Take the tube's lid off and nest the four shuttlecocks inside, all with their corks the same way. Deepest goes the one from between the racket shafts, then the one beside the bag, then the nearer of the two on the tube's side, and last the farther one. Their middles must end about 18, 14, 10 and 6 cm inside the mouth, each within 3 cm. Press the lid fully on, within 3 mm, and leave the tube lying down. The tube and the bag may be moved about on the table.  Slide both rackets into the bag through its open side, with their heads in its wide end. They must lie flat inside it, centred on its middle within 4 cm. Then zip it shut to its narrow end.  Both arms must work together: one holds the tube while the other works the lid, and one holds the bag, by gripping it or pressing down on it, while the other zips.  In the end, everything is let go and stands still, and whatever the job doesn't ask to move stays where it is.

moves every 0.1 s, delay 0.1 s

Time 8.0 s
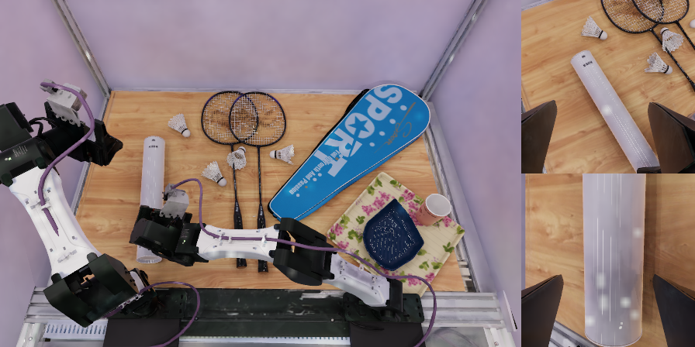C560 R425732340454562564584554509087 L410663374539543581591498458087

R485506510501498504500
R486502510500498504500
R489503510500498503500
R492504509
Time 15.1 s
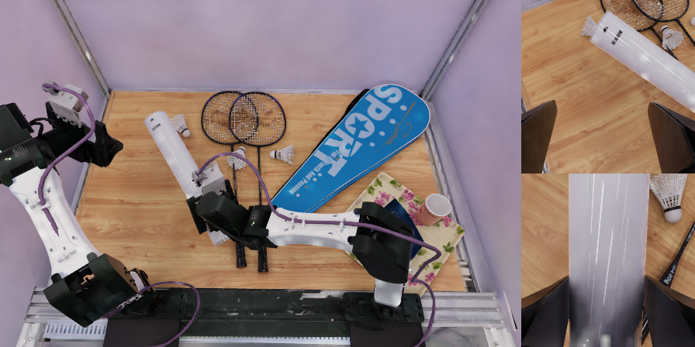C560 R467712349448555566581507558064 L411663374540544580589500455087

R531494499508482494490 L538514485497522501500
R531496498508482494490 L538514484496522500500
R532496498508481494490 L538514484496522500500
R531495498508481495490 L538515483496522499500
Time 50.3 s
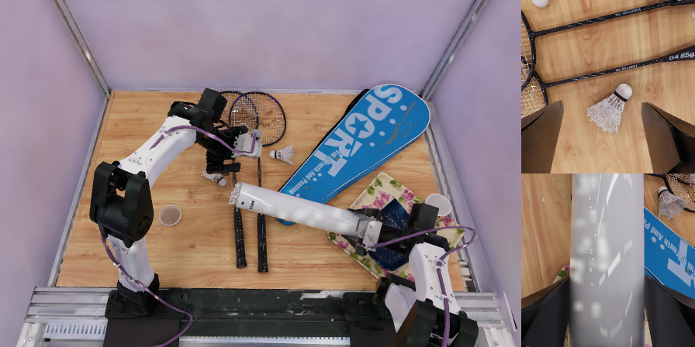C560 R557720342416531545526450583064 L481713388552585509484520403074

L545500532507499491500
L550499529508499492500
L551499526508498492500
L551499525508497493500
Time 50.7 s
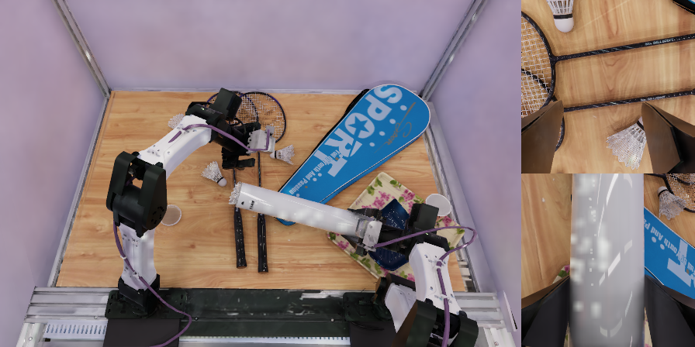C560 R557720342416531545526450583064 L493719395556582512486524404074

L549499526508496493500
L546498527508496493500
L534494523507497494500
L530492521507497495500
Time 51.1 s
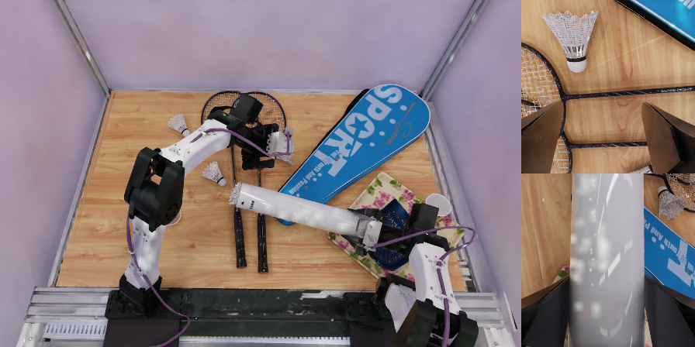C560 R557720342416531545526450583064 L506724398558580515488527404074

L526490520507497495500
L526490519507498495500
L525491517506498496500
L522491515506499496500
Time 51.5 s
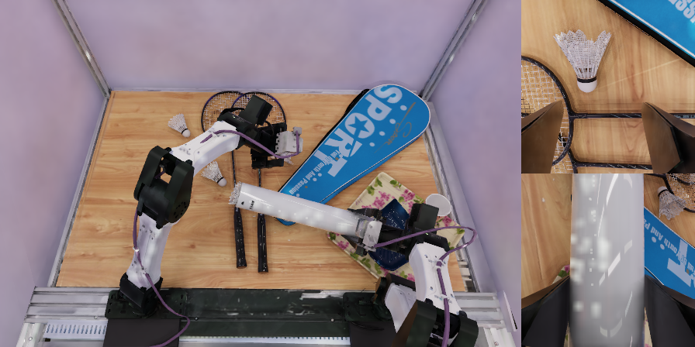C560 R557720342416531545526450583064 L511725401559579518490529405074

L519489514506499496500
L518488514506499496500
L517487514506499496500
L518488514506499496500
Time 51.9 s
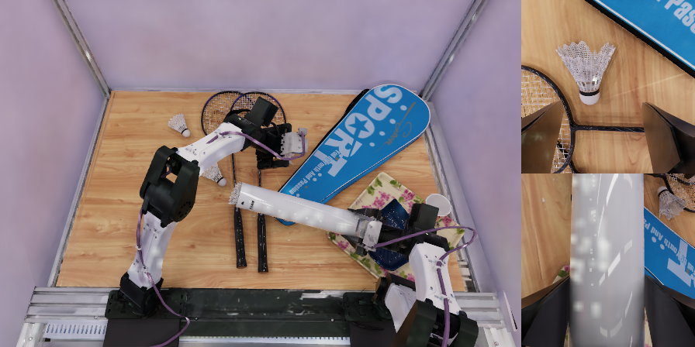C560 R557720342416531545526450583064 L514727402560578519491530405074

L517488513505499496500
L514487512505499497500
L512486511505499497500
L509485510505500497500
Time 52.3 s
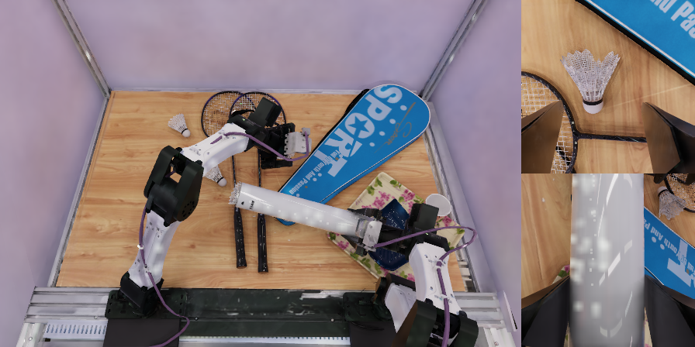C560 R557720342416531545526450583064 L517728403560578520492531405074

L509485510505500497500
L509485509504500497500
L509485509504500497500
L508487508504500497500
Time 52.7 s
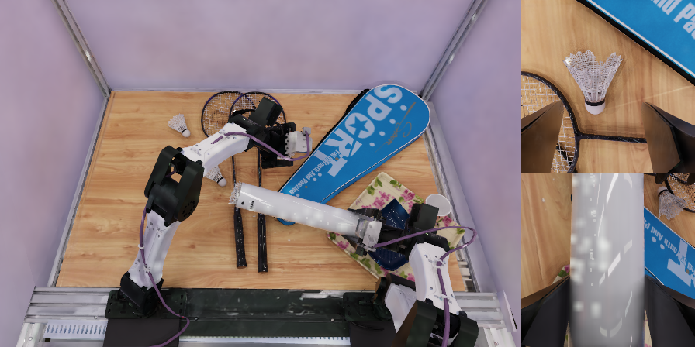C560 R557720342416531545526450583064 L517727404560577521492532406074

L505492505502500498500
L502498502
hold
hold
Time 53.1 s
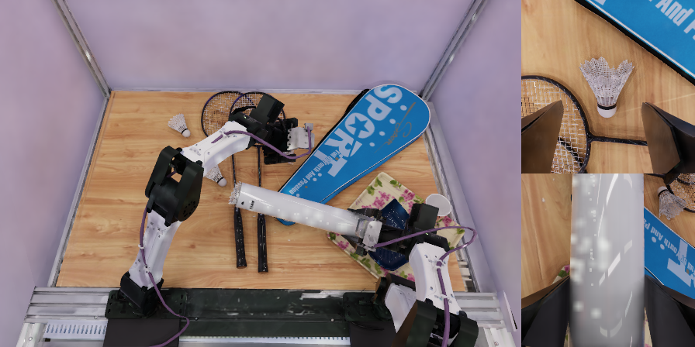C560 R557720342416531545526450583064 L519724406562575523493535406074

L499502499
L499502499
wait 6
L505512503
L510520506
L510521507
L513519507
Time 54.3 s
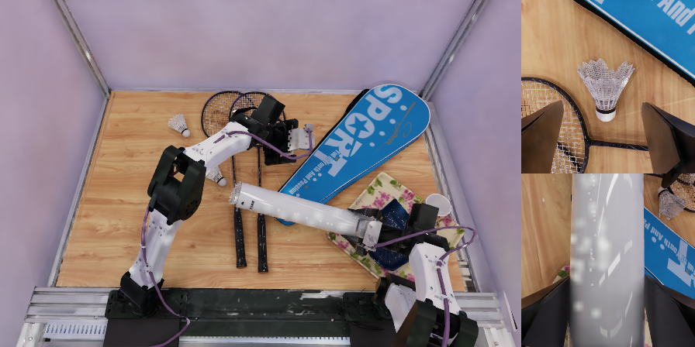C560 R557720342416531545526450583064 L520730406561576522493533406074

L513510507
L515503510504501498500
L513500509504501498500
L511501508504501498500
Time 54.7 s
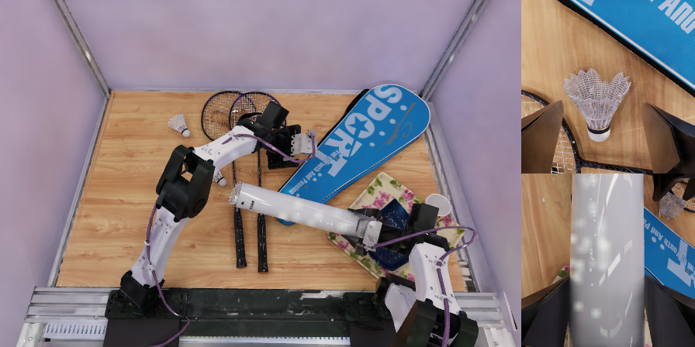C560 R557720342416531545526450583064 L523735408561576521492532406074

L509502506503500499500
L509501506503500499500
L509502506
L509502506
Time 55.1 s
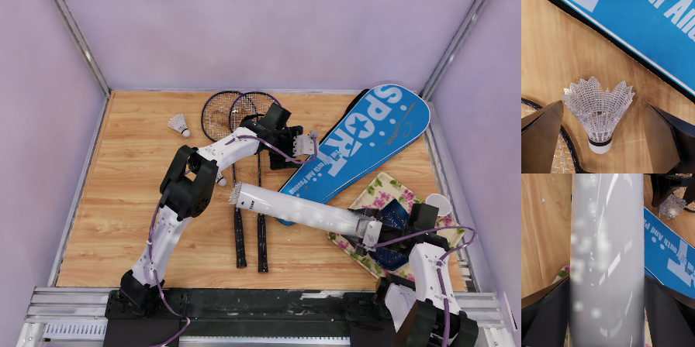C560 R557720342416531545526450583064 L524737408561576521492532406074

L508501506
L507498505
L505496505
L505494504
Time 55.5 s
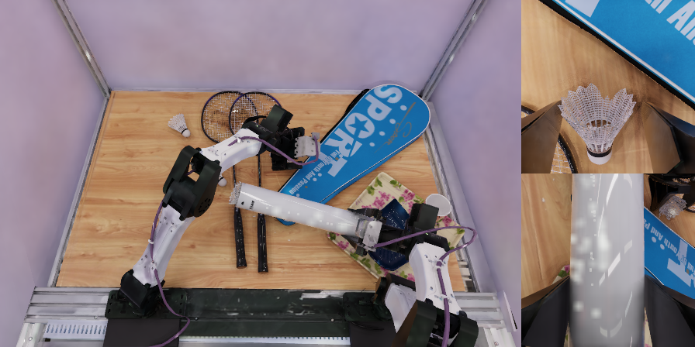C560 R557720342416531545526450583064 L525739409561576521492533406074

L504495504
L504495504
L504495503
L503495503
L502497502
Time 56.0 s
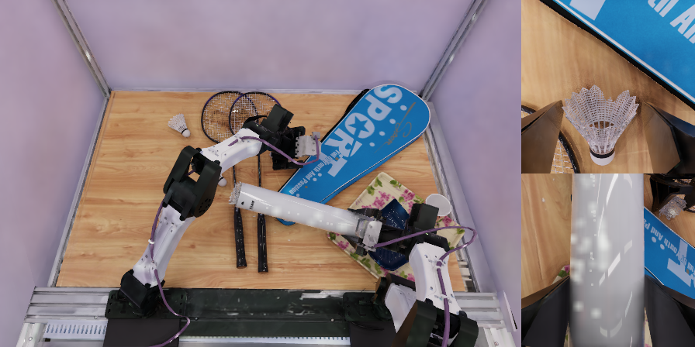C560 R557720342416531545526450583064 L526738409562576522492534406074

L501498501
hold
hold
L500499500500500500470
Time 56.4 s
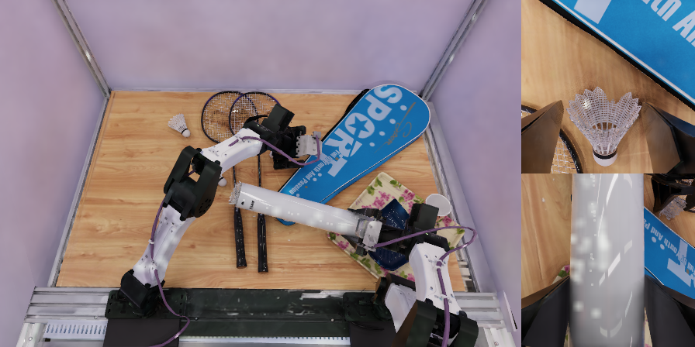C560 R557720342416531545526450583064 L527738410562575523492535407074

L500500500500500500470
L500500500500500500478
L500500500500500500490
L500500500500500500491
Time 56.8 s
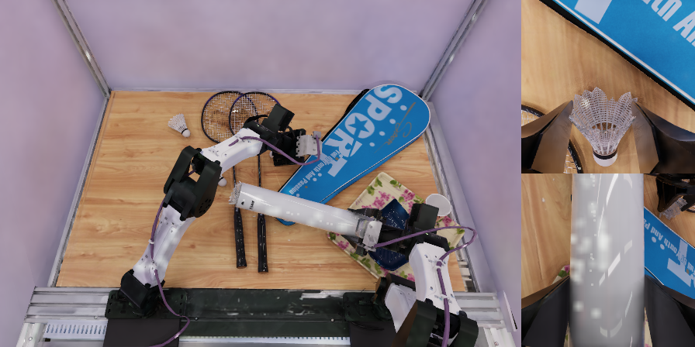C560 R557720342416531545526450583064 L527738410562575523492535407053

L500500500500500500491
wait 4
L500485500
L500470500
L499468499
L494462497498497500490
L487461494495494501490
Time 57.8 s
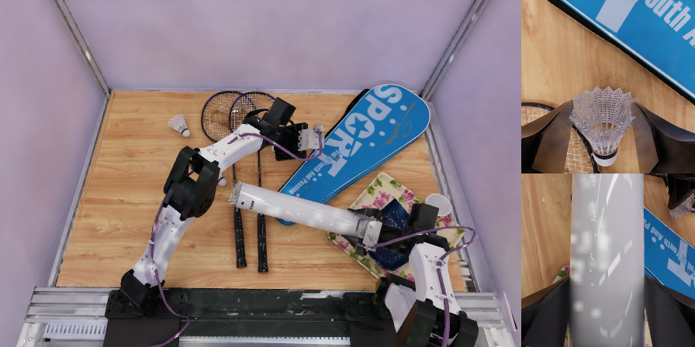C560 R557720342416531545526450583064 L528731412563574525493537407053

L485459493495493501490
L479455496495487499490
L471456498493481498490
L464457499492475497490
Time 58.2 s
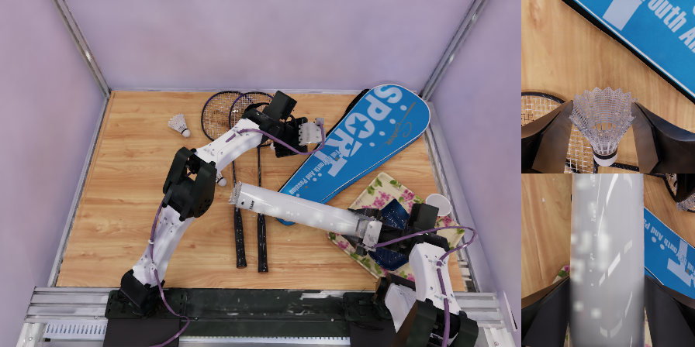C560 R557720342416531545526450583064 L526724411560575526501532405053

L461460499491472496490
L456465501491470497490
L453472500489469497490
L453476499488469498490
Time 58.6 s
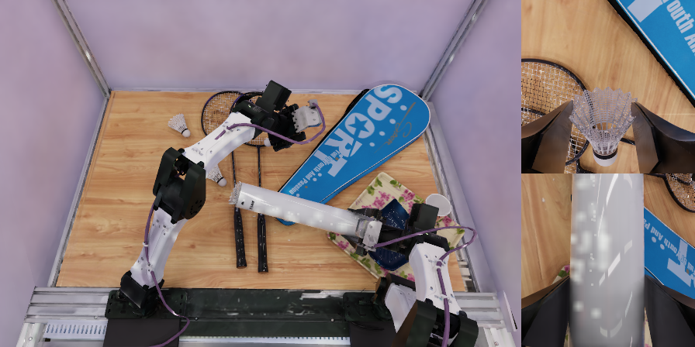C560 R557720342416531545526450583064 L519714412557574536526526407053

L453478498488470498490
L454478497488470498490
L454474497489469498490
L456471497490469497490
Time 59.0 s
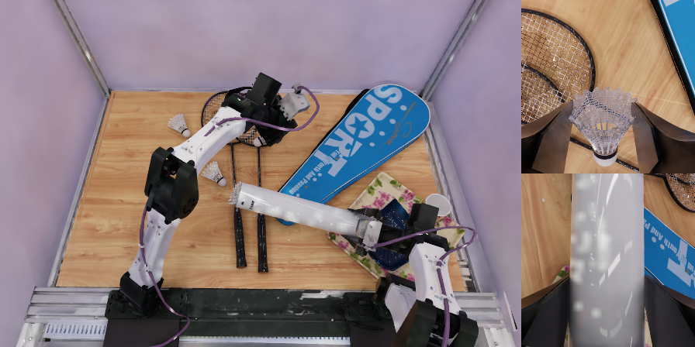C560 R557720342416531545526450583064 L509711413547578542550515415053

L459467498492469496490
L462463500494469494490
L463462500496469494490
L464463500496468493490
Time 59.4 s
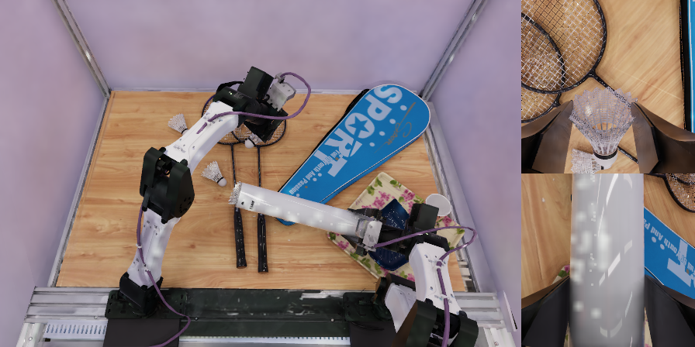C560 R557720342416531545526450583064 L501707413537580546572507431053

L465465499497468494490
L467467499497468493490
L467468499498468493490
L468469499498468493490
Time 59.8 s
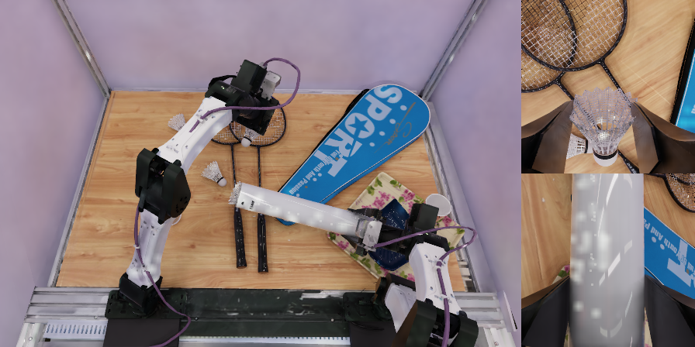C560 R557720342416531545526450583064 L496703414528581551588499453053

L467468499499468493490
L468468499499468493490
L468470498499467493490
R500498496494504502490 L468471497500467493490
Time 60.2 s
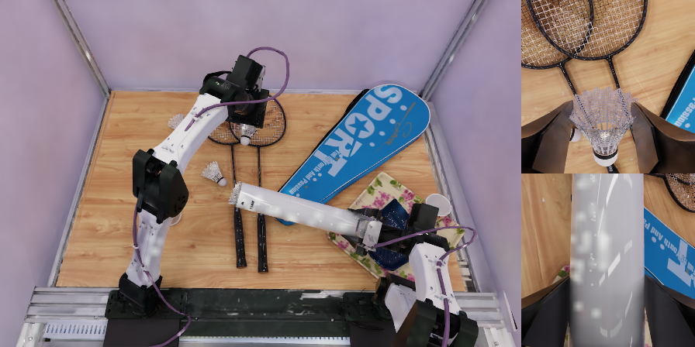C560 R557720342416531545526450583064 L492700415520581555597493475053

R499495492489508505490 L469473496500467493490
R499493488483512507490 L470477493501468493490
R499492486480514509490 L472476491503468492490
R500496484476516510490 L474476489506468491490
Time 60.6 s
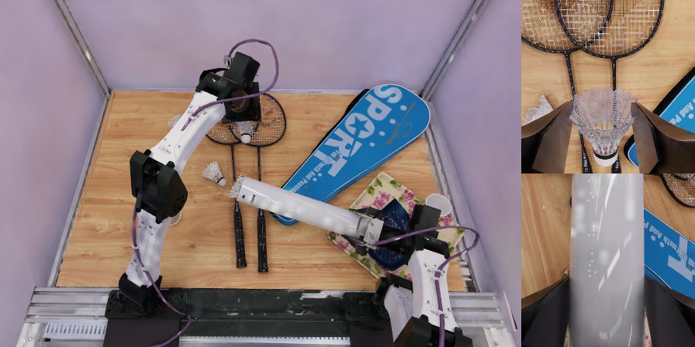C560 R557717341418531549532455583064 L488697415509581558599486503053

R500497484474516511490 L475480485506468491490
R500497484473517511490 L479484484508469491490
R501494485474517510490 L481487486509469490490
R501494486475517510490 L483488483511470490490
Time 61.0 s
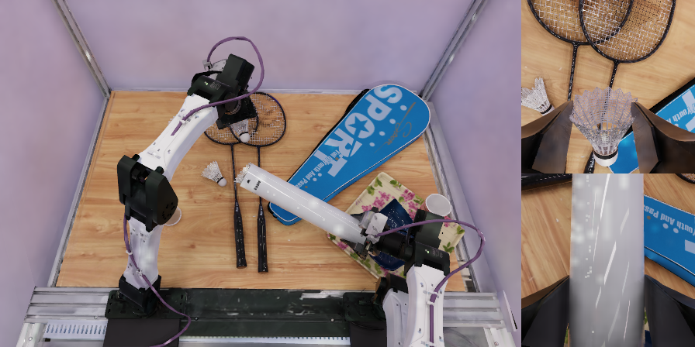C560 R556715336422533554549477584064 L482693410498578562591477533053

R502494486475517510490 L485487481512471489490
R502497490481513507490 L484485480513471489490
R502499494487509504490 L483484481514471488490
R503501497492505501490 L484486488512477492490
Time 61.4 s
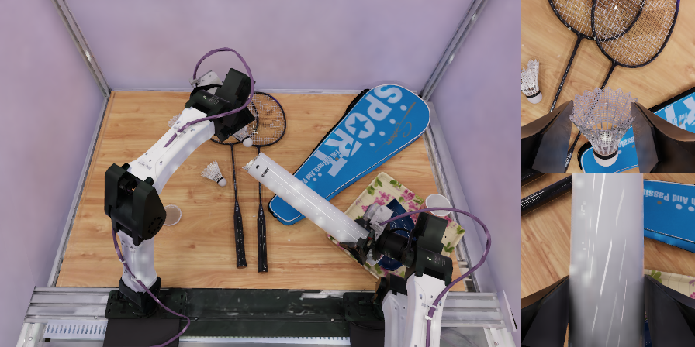C560 R555713332425536556558496581064 L481692405491575566580466549053

R503501500496504500490 L486491488509482495490
R504500501498503499490 L488494489506487498490
R504499502499502498490 L489499485504490500490
R504499503 L489499484503492501490
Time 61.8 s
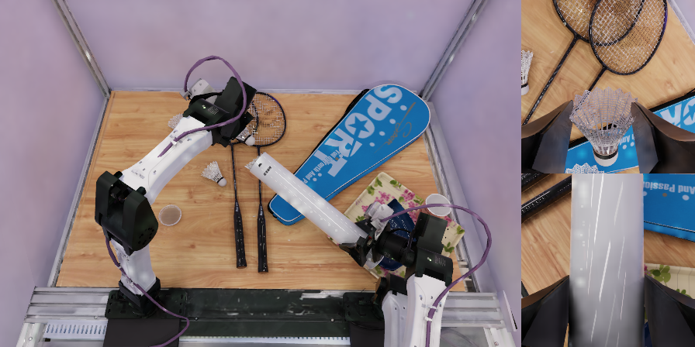C560 R555713331426538556560501580064 L480690402486570570568456558053

R503499502 L488498484503493501490
R502500502 L487497485503493501490
R501501501 L487498485503494502490
L487499486503494502490
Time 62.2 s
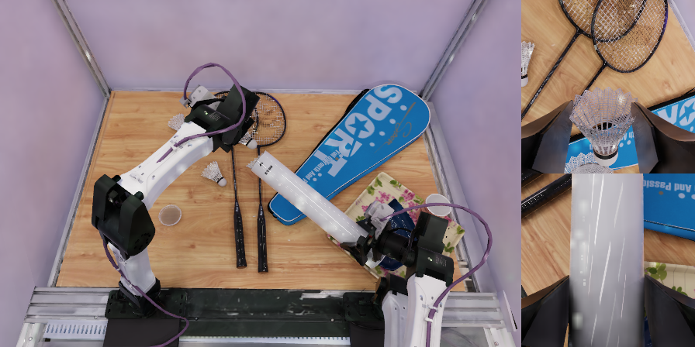C560 R556713332427539556561500579064 L481690398485570570565453560053

L487499488502495503490
L487499491502496503490
L486499494502497503490
L486499494501497504490
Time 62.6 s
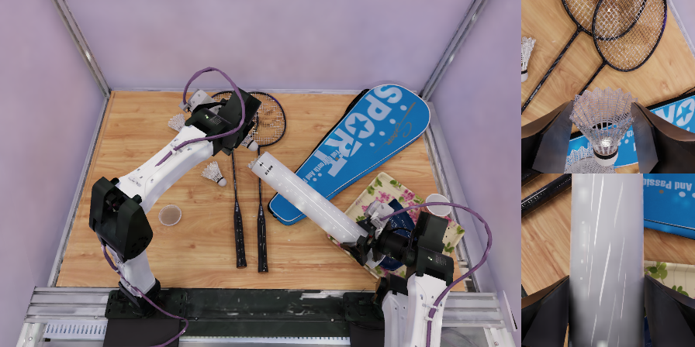C560 R556713332427539556561500579064 L481690397485569571563452561053

L486499494501497504490
L486498494501497504490
L488499494501498504490
L491500495500499503490
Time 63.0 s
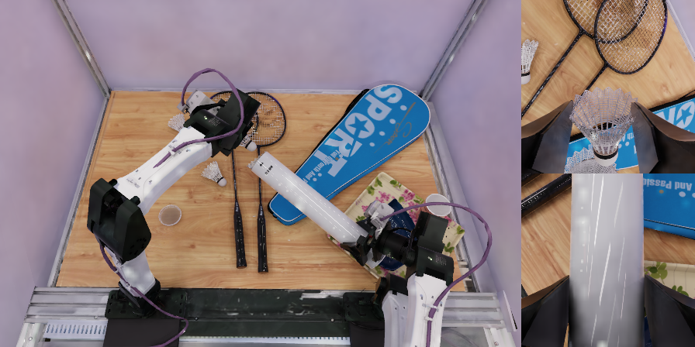C560 R556713332427539556561500579064 L479689396482568571563452561053

L495502497
L498503499
L499504499
L499504499
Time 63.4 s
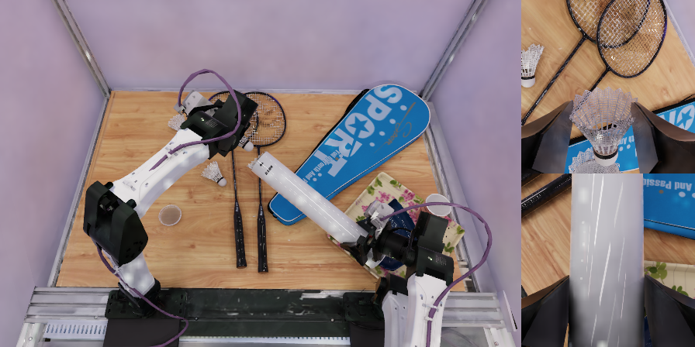C560 R556713332427539556561500579064 L478689396481567572563452561053

L500504499
L500503500
L500503500
L500503500
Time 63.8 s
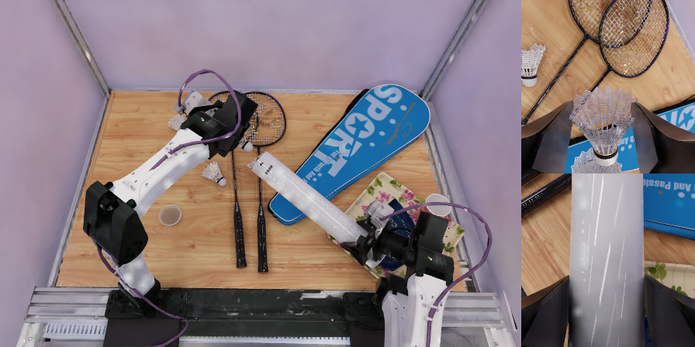C560 R556713332427539556561500579064 L478689395481567571563452562053

L501503500
L501502500
L501502500
L501502500
L501502500
L501502501
L501502501
L501502501
L511508492496505497490
L522513484492510495490
L530515477492511495490
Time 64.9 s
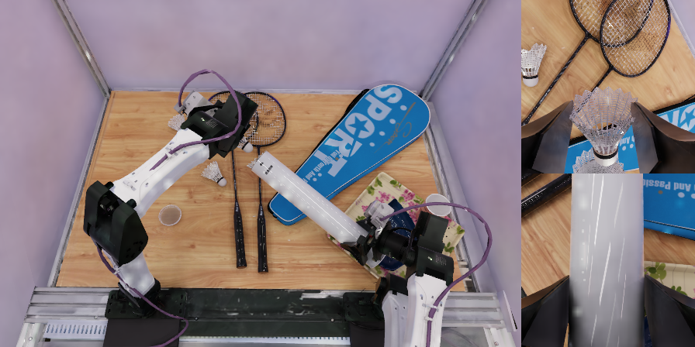C560 R556713332427539556561500579064 L478690395482568571564453562053

L534513475493509495490
L529510478495506496490
L521508483493506493490
L515508488489506490490
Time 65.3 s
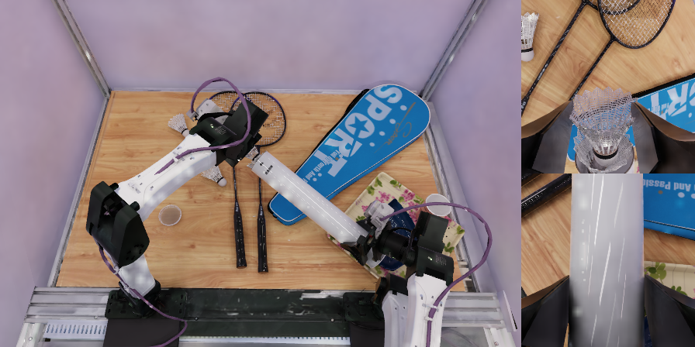C560 R556713332427539556561500579064 L487693388491573568568455558053

L512507490486508487490
L512505491484509486490
L511503493484509486490
L513499493486510485490
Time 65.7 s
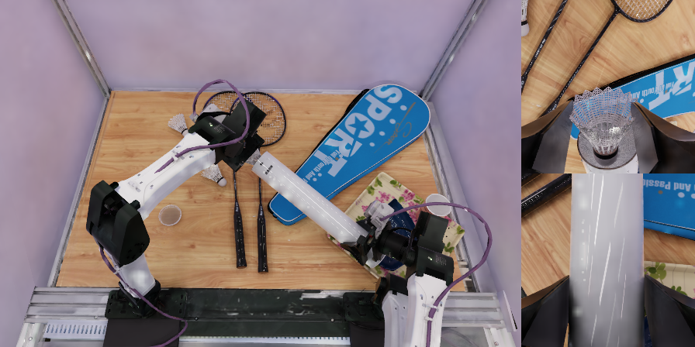C560 R556713332427539556561500579064 L489697385502583556568457560053

L514494495491508488490
L514490495494507489490
L515489496495506490490
L515490496495505490490
